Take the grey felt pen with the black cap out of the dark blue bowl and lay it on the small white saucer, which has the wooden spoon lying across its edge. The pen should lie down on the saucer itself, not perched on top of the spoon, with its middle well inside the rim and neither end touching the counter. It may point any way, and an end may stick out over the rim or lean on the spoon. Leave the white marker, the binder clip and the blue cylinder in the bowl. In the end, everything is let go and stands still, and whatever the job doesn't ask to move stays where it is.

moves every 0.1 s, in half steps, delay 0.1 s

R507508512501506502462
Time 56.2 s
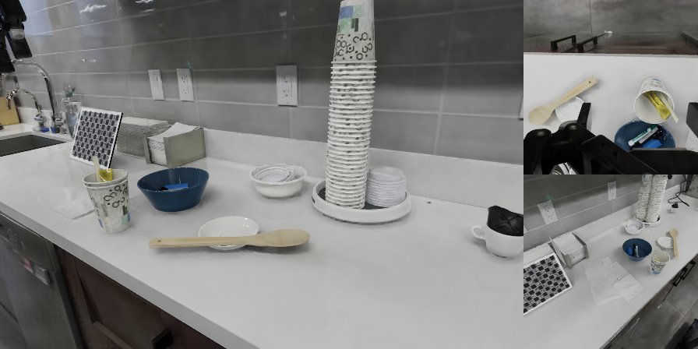C520 R402502389521597491423522559088e345443284

R517514523503510503462
R532528545503514503465
R544538563505518505476
R546538563503516505486
R549538573502516507500
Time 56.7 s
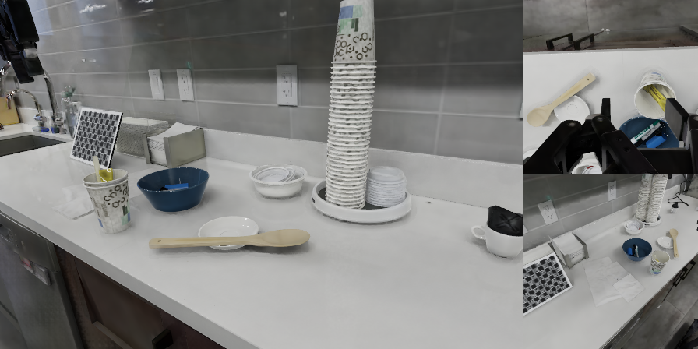C520 R406508395519598492426520564050e348441289

R552534580503518505500
R553534584505518505500
R556536587503518505500
R556538589503518505500
R557538589503518505500
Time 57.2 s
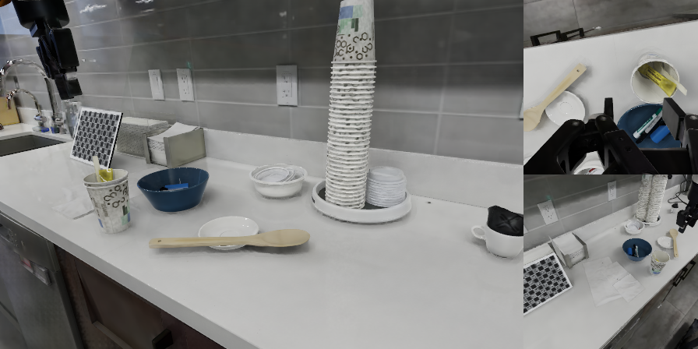C520 R414516407514599492432515572050e356438302

R557540589503518503500
R560542588503518503500
R560542588503518503500
R560544588503520503500
R560546588501520502500
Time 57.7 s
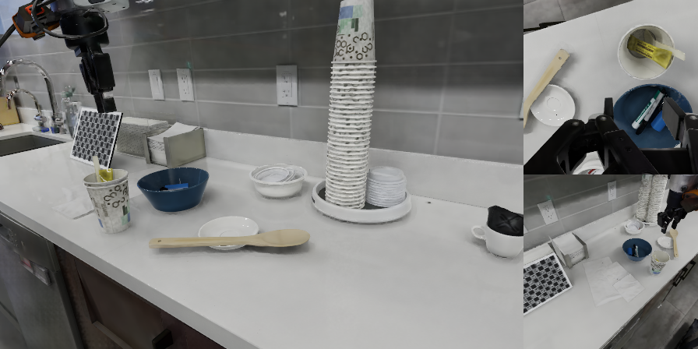C520 R422525419511599494439511579050e366437315

R558548585501518502500
R558550585503518503500
R557554585503518503500
R557554583503518503500
R556558579503520503500
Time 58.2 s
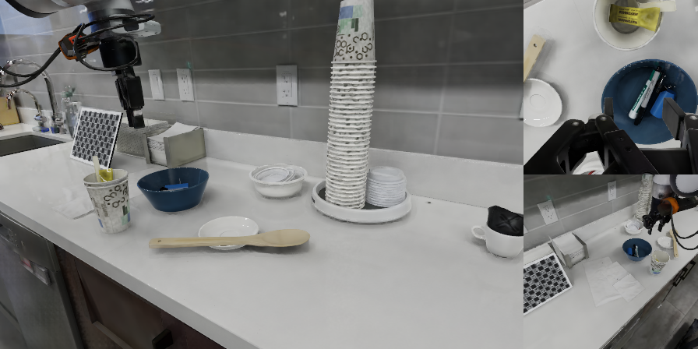C520 R430535431507600494448508585050e378440328

R553560576505520503500
R547552566506518502500
R542548554504518501500
R536540544504516501500
R531534539504516501500
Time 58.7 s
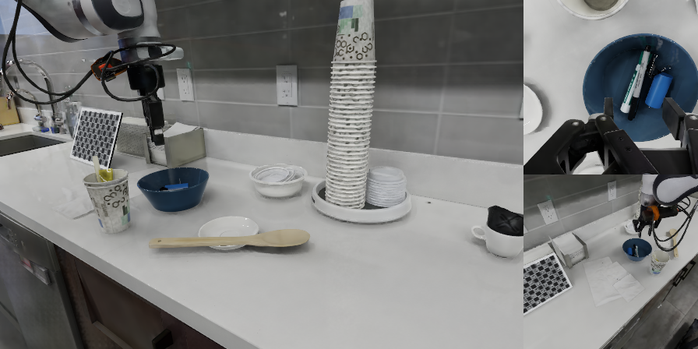C520 R437548442503600496458505591050e387446338

R527526532504512501500
R524522527504512501500
R519518522504512501500
R518516519504512501500
R514514518504510501500
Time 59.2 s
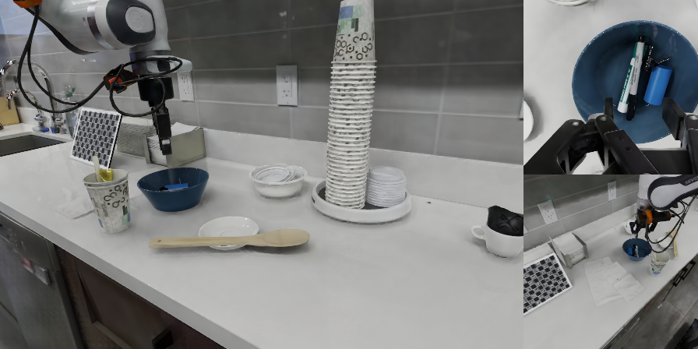C520 R439553444502600497464503593050e391449342

R514512516504510501500
R512512516504514501500
R511512515505516503500
R509508513505514503500
R507504512503510503500
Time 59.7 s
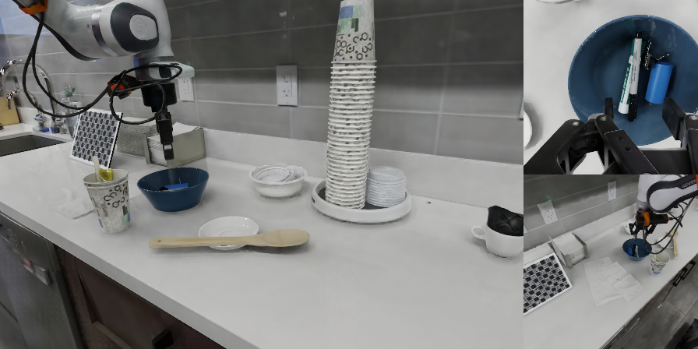C520 R440556445501600498470502595050e392450343

R505500512503506503500
R505498512503504503500
R505496512
R505496512
R506498510
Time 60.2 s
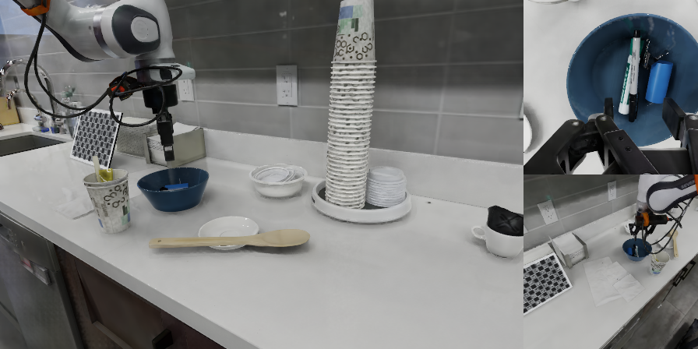C520 R440556446500600499472501596050e392450343

R504500507
R503500505
hold
hold
hold
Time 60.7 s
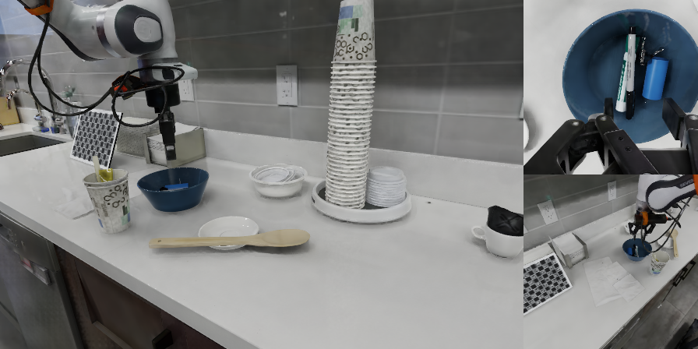C520 R441556447500600500473500596050e393450344

hold
hold
R498516501500500500476
R497532503500500500476
R497560503500498500480
R497580503500498500490
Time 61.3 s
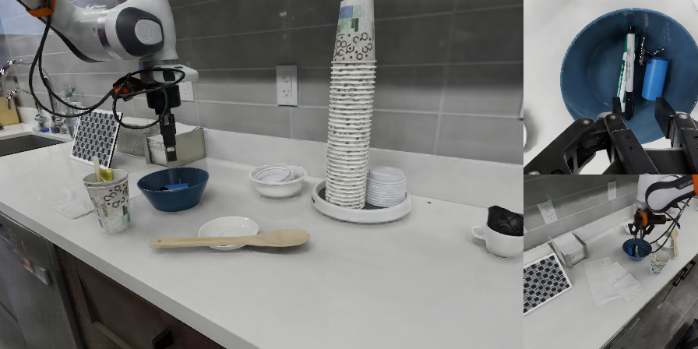C520 R441559447499600500473500596027e394451345

R496568501
R497564497
R500556494
R500544492498498493500
R501540490498498493500
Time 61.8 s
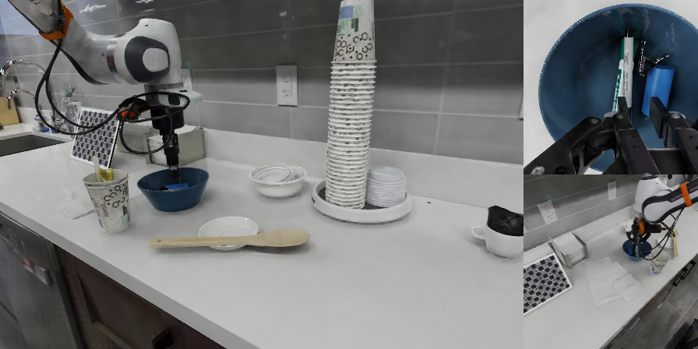C520 R441571449497600501473498596026e397455349

R501536490498498493500
R501532488498498493500
R501526488498498493500
R501524488498498493500
R501522488498498493500
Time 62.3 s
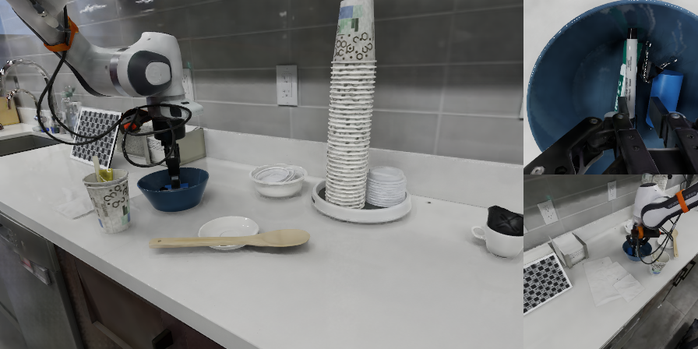C520 R441576449497600501473498596026e398457350

R501522488498498493500
R501518488498498491500
R501516488498498491500
R501514488496498493500
R501510488496498493500
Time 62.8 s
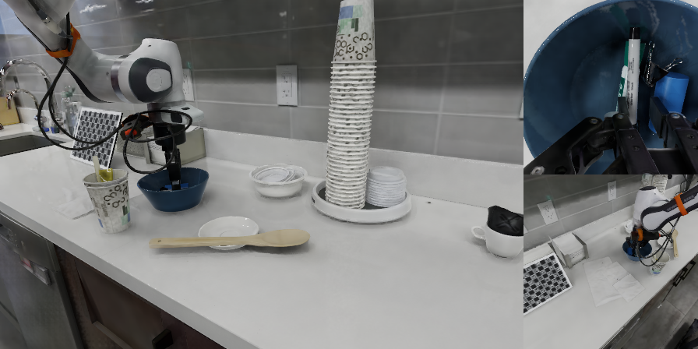C520 R441579449497600501473498596026e399458351

R501508490498498493500
R503504490498498493500
R503504490498498493500
R503504490498498493500
R503504490498498493500
R501504490498498493500
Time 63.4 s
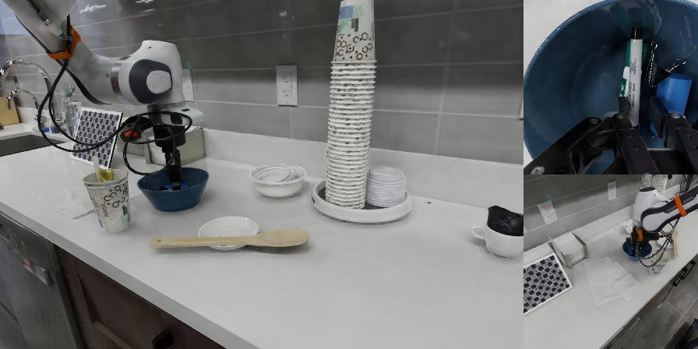C520 R441580448498600500472499596026e399458351

R498502491
R498498493
R500494494
R501492496
R499492496
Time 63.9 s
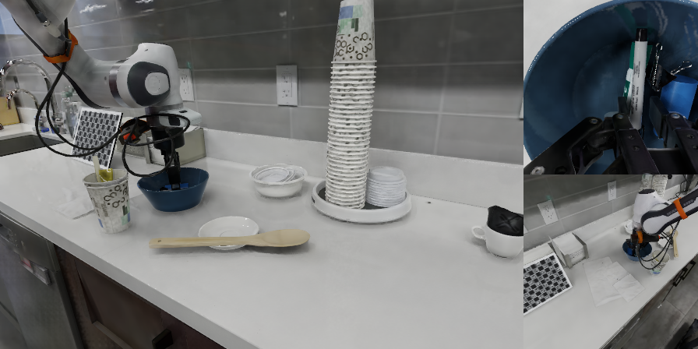C520 R441581448500600500472500596026e398458352

R499494496
R499496496
hold
hold
hold
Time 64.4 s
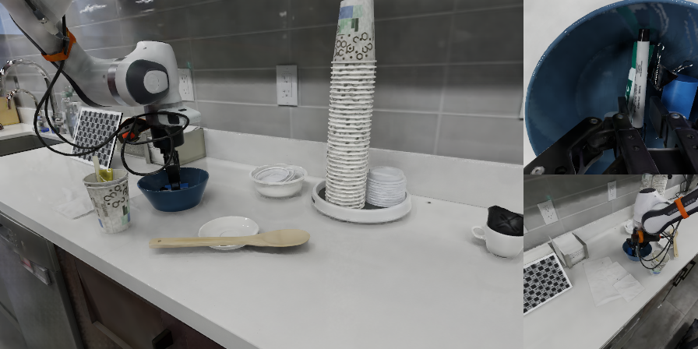C520 R441580447501600500472500596026e398457351

hold
hold
R499500502499500502474
R499500502499500502474
R499500502499500502478
R499500502499500502488
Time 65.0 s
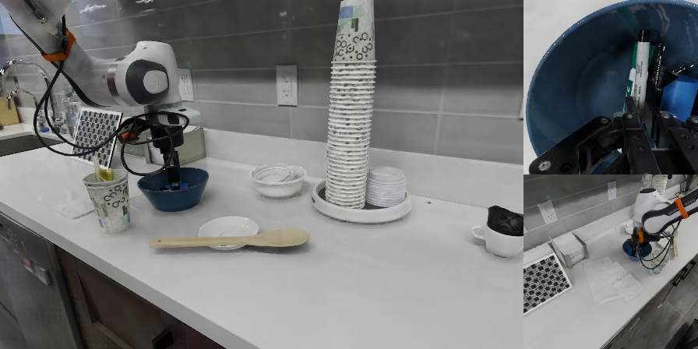C520 R441580447501600500472501596010e398457351

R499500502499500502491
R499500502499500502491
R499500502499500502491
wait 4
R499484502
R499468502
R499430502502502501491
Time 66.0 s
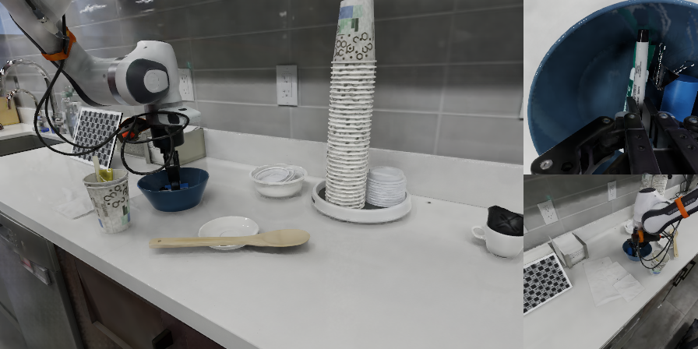C520 R441579447500600499472501596010e398457351

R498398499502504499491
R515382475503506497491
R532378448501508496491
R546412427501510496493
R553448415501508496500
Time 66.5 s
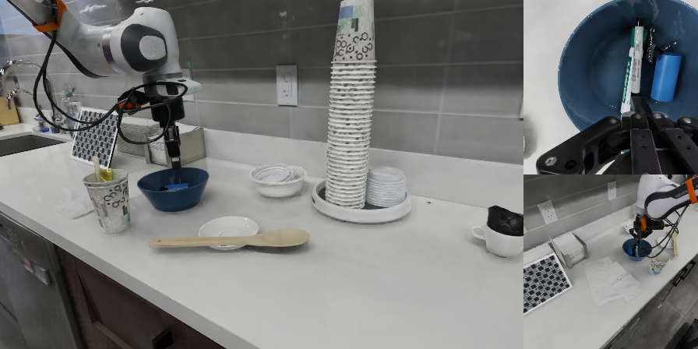C520 R446560444503600500477501597001e394452345

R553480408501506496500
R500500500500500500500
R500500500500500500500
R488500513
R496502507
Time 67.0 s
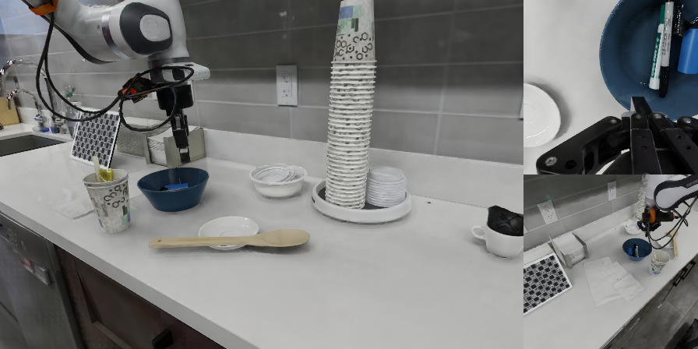C520 R451556437504600499479502598001e393448340

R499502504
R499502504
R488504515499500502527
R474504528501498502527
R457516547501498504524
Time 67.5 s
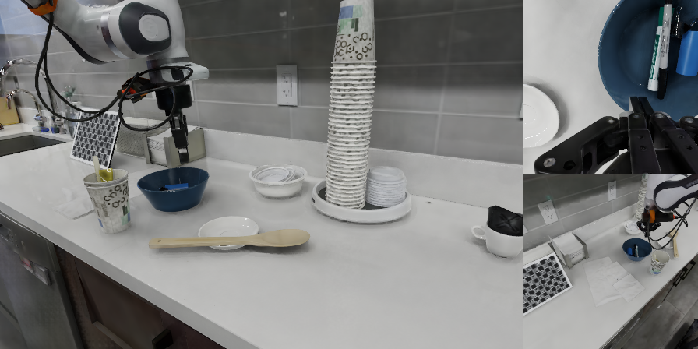C520 R451556438504600499479502598008e393449340

R440528563501496504514
R451530555501498504505
R461552548
R475568539501500504500
R490560530
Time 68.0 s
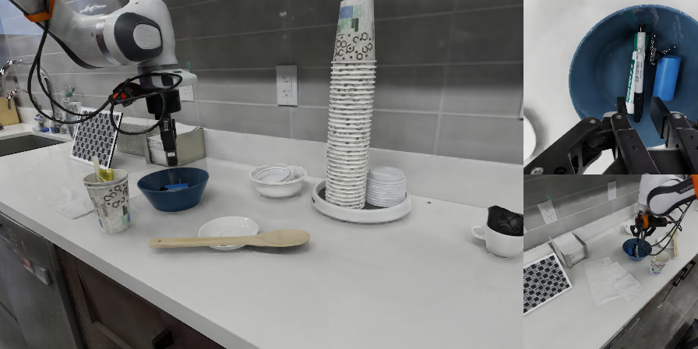C520 R441562445501600498476502597028e393451345

R497564526
R503560521504500501500
R503550519
R504546517
R504542516
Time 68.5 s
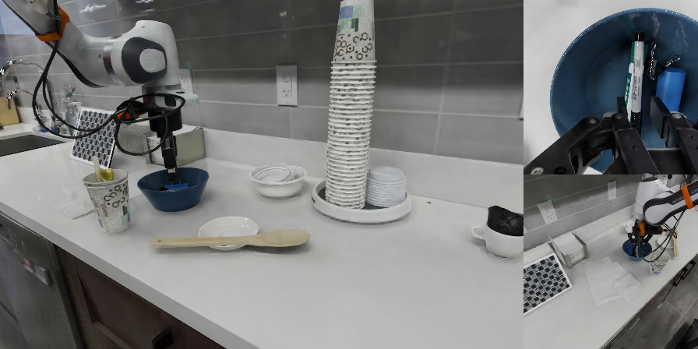C520 R440572446498600498476501597028e396454348

R507538514
R507532512
R508528510
R508528508
R508528508
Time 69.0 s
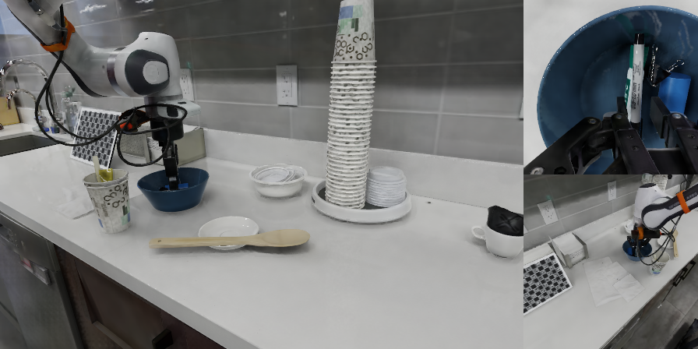C520 R440576447498600498476501597028e397456350

R508524508
R508522508
R509520506503500495500
R509518506503500495500
R507514506503500495500
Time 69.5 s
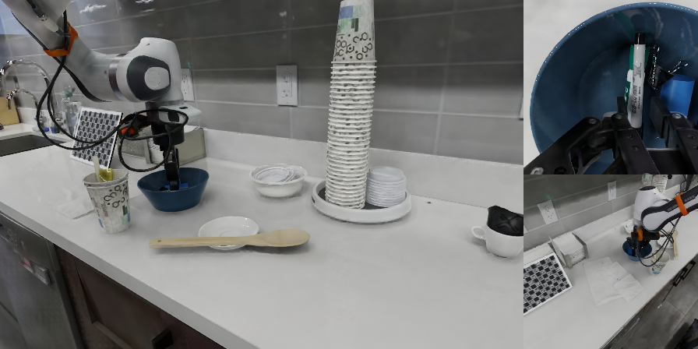C520 R440579447497600499476500597028e398457351

R507512506502500494500
R507510504
R507510504502498494500
R507510504502498494500
R505510503
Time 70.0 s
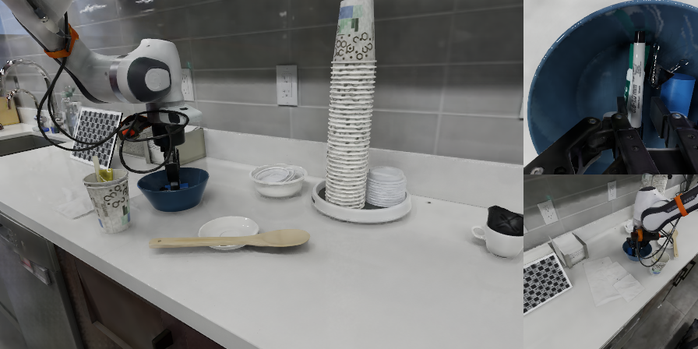C520 R441579448498600499475500597028e398458351

R501508502
R500504500
hold
hold
hold
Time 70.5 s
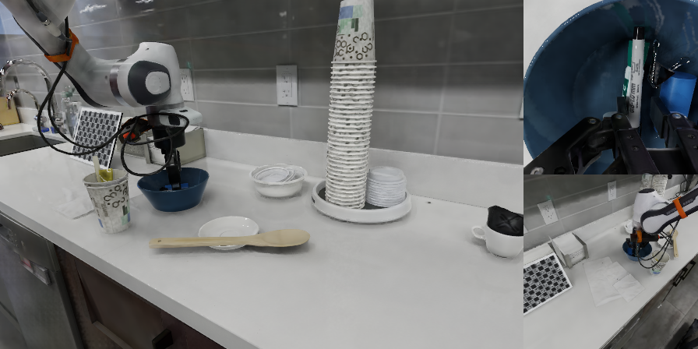C520 R441580448500600500475500597028e398458352

R499498498
R499498498
R499498498
R499498498
R499496498
R499496498
R499496498
R499496498
R499496498
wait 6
R501500498
R501498496
R501498496500502500495
R503498497500502500495
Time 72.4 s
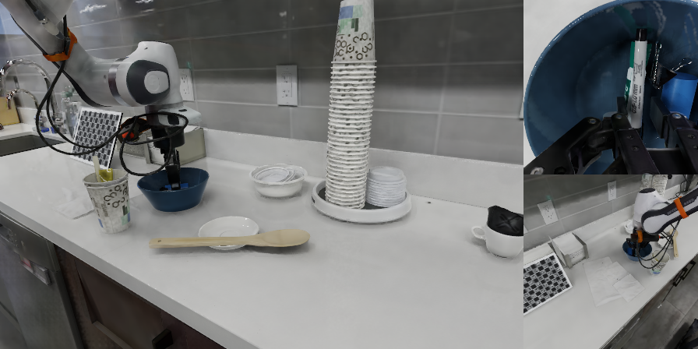C520 R441580447500600500475500597026e398457352

hold
hold
hold
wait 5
R498500499500500500478
R498500499500500500478
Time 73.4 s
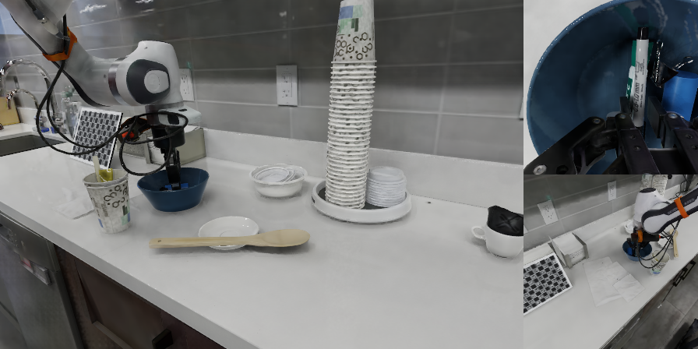C520 R441580447500600499476501597019e398457351

R500500500500500500481
R499500502502500501491
R499500502502500501491
R500500500500500500491
hold
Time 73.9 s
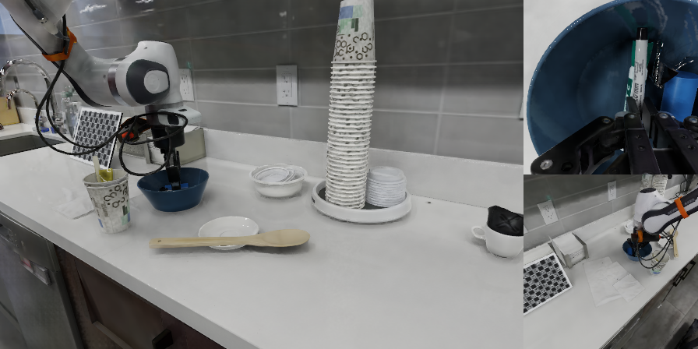C520 R441580447500600500476500597010e397457351

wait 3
R500484500
R500468500
R500430500
R499398496500504500491
R515382473500506500491
R533380453500510500491
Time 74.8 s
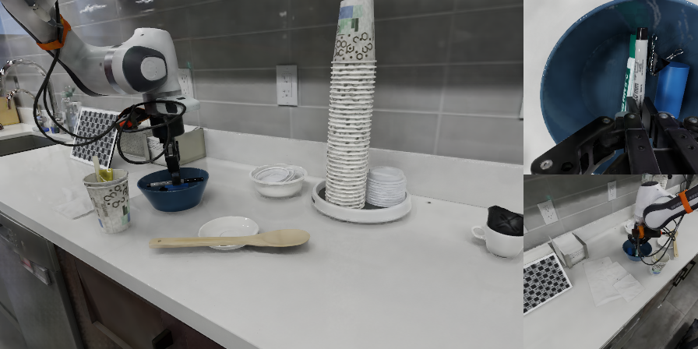C520 R443569447503600501477500597010e395453347

R546414433499510502491
R553450423499508502491
R552480418497506503491
R532498442
R529502445499500504491
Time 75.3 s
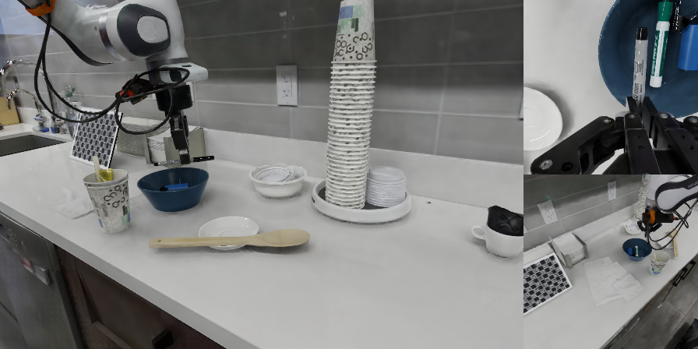C520 R454557434505600500485501599010e392448339

R531502444501500502491
R542500434501502502491
R533498451
R538498450504500501491
R540498448504500501491
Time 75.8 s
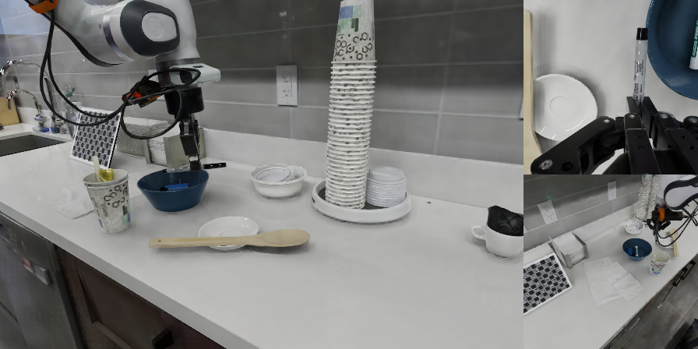C520 R462557423505600498488502599010e392446334

R547500440504502499491
R536500456
R539504454504500501491
R541510453504500501491
R549514445504502499491
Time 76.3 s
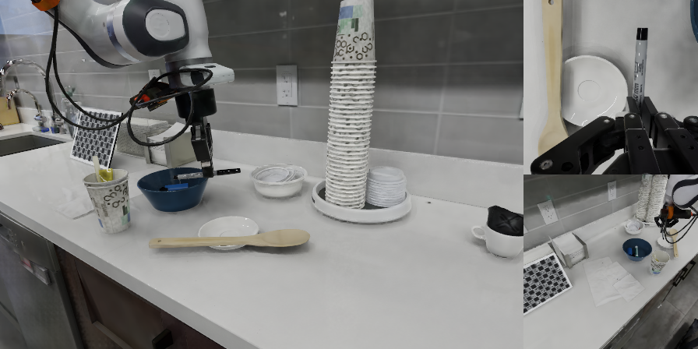C520 R471558412507600498492502600010e392445331

R538512458
R537524460504500499491
R537534462504502499491
R536538466
R532546473502502499491
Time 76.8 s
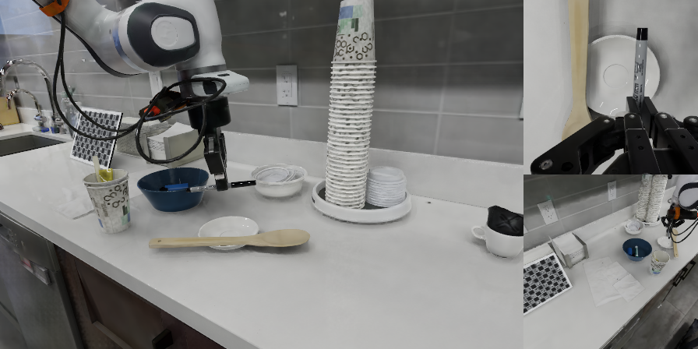C520 R478562402508600499497501600010e394445330

R529552485
R524554496502500499491
R520548501
R519542505501500498491
R517536506
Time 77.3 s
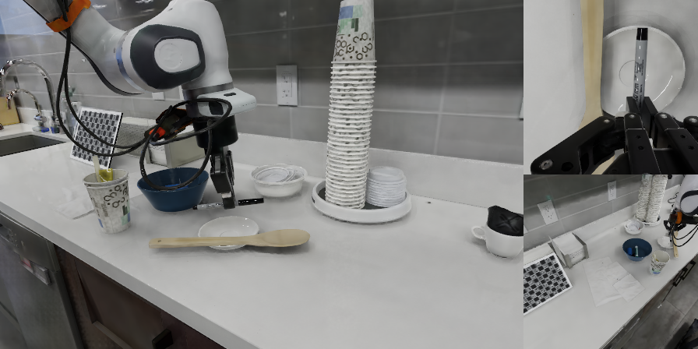C520 R481569398509600500499500600010e396446330

R516532508501502498491
R516530508
R514530508499502498491
R514530508499504496491
R514530508499506496491
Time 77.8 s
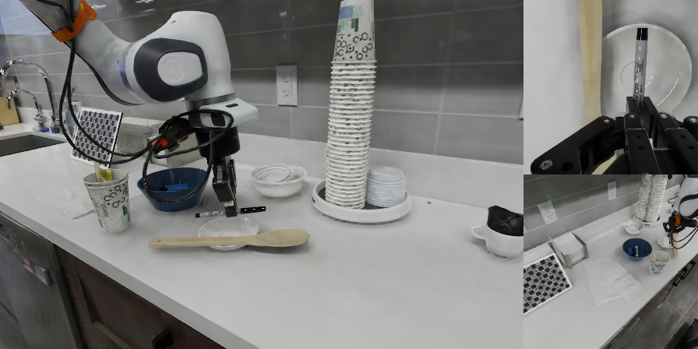C520 R482573398509600500501500600009e398447331

R512524509
R512518509
R512514509
R512512509
R512510509
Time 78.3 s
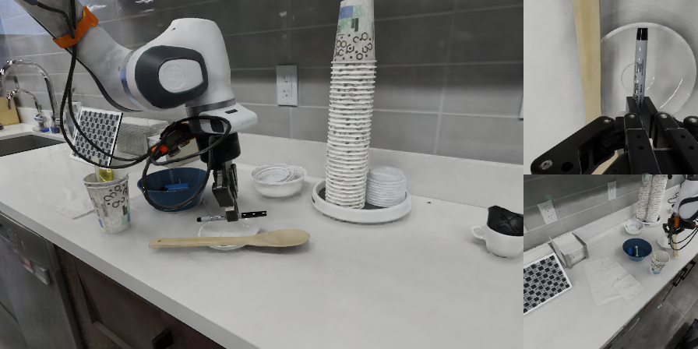C520 R482575398510599500504499600009e399448332

R512510511
R510510511
R510508511
R508504508
R509500506
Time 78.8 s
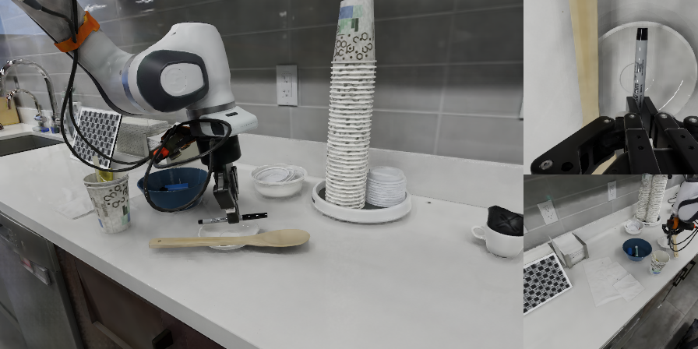C520 R482576399511599500503500600009e399448333

R506498502
hold
hold
hold
R497498497
R497498497
R497498497
R497498497
R497498497
R497498497
R496498499
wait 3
R500508500
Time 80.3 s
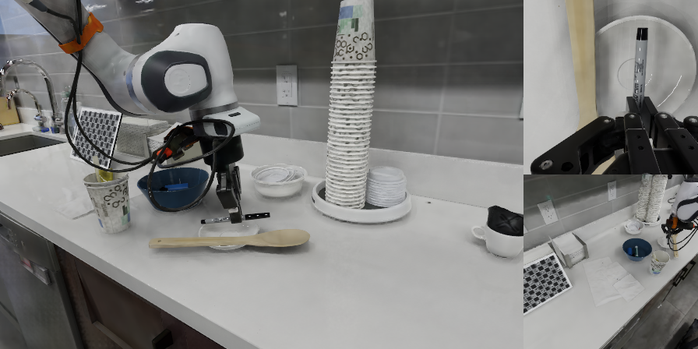C520 R483576399511599499503500600009e400449333

R502520501
R504528501
R506536502
R508534502
R509528504
R511520505
R513514505
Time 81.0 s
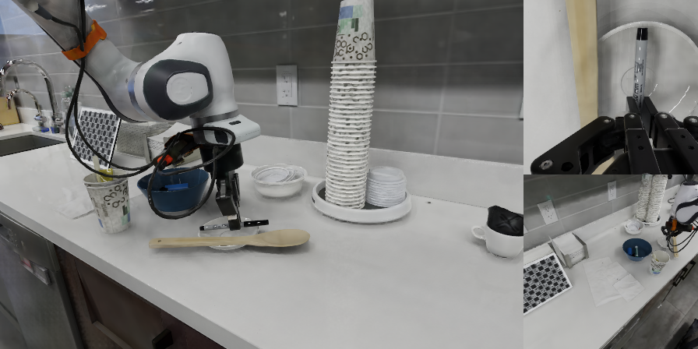C520 R483580399510600498503501600009e402450334

R513510505
R513510505
R509510504503500497520
R508508502501500498520
R504506501500500500519
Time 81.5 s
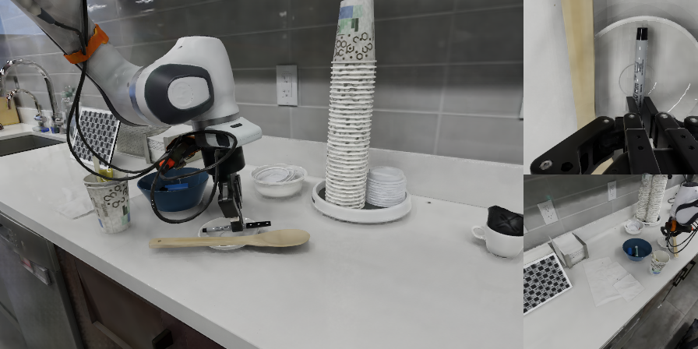C520 R484581399511599499503500600020e402451335

R502502501500500500509
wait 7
R496486499
R496474499
R492444500
R486418496
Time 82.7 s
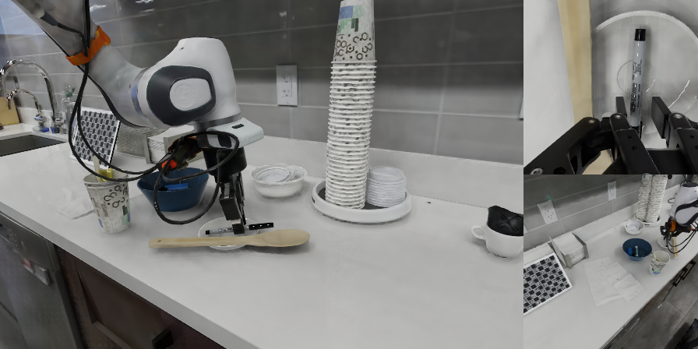C520 R485581400512599500503500600030e402450335

R477388494499500502540
R470368494499500502540
R466372495499500504540
R464384497499500504540
R466416497501500504536
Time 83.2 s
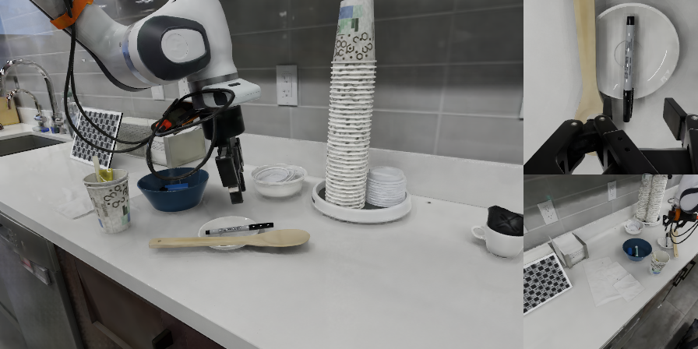C520 R485560399514599499504501600061e395445330

R467444500500500506527
R471470499502500507517
R473486501502500507508
R475494502502500507500
R475496502500500506500
